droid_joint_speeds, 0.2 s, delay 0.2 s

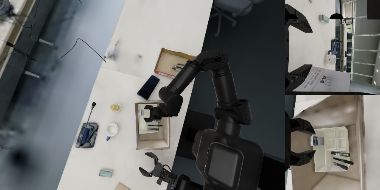R joints -123 -52 120 -121 19 -28 62, 421 -118 184, 36 12 -92, -23 97 4, 60. L joints 48 12 9 -142 14 16 -4, 370 233 83, 95 -14 -29, -14 -99 2, 108. Camera 455 -139 1056, 2 -12 -99, -97 -25 1

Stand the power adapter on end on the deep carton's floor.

[-0.26, -0.53, 0.04, 0.16, -0.96, 0.43, 0.51, 0.43, 0.00, 0.00, 0.00, 0.00, 0.00, 0.00, 0.00, 0.00]
